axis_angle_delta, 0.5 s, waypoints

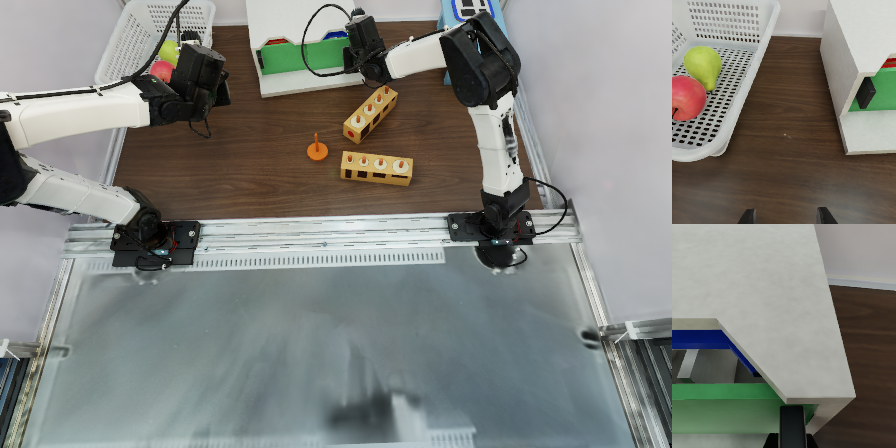R 515 -103 74, 85 11 -52, 14 -99 1, 10. L 317 256 171, 85 12 -51, 13 -99 -2, 29. Camera -291 -23 746, 39 -1 -92, -3 -100 0

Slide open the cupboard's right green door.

right position: -0.4 4.0 0.5; rotation: 0.63 -0.44 0.64 0.9; gripper: 0.4
left position: 0.0 0.0 0.0; rotation: 0.39 0.75 -0.54 0.4; gripper: 3.0
